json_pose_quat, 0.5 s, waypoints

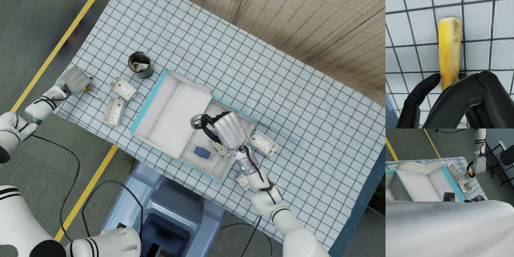R 413 57 220, -28 82 -50, 53 56 63, 17, tips -17 95 112, -35 112 137, -31 78 85, -43 79 67, -60 77 59. L 350 576 27, -10 4 -99, 98 -18 -11, 26, tips 9 93 117, 31 116 143, 30 81 88, 41 81 70, 55 84 57. Camera 346 61 905, 6 3 -100, 45 -90 0
{"right": {"position": [0.413, 0.057, 0.220], "rotation": [0.259, -0.184, -0.845, -0.430], "gripper": 0.017, "thumb": [-0.017, 0.095, 0.112], "index": [-0.035, 0.112, 0.137], "middle": [-0.031, 0.078, 0.085], "ring": [-0.043, 0.079, 0.067], "little": [-0.060, 0.077, 0.059]}, "left": {"position": [0.350, 0.576, 0.027], "rotation": [0.049, -0.766, -0.640, 0.026], "gripper": 0.026, "thumb": [0.009, 0.093, 0.117], "index": [0.031, 0.116, 0.143], "middle": [0.030, 0.081, 0.088], "ring": [0.041, 0.081, 0.070], "little": [0.055, 0.084, 0.057]}}

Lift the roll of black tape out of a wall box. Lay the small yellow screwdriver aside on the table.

{"right": {"rotation": [0.259, -0.185, -0.845, -0.430], "gripper": 0.000}, "left": {"position": [0.348, 0.576, 0.022], "rotation": [0.050, -0.766, -0.641, 0.030], "gripper": 0.000}}
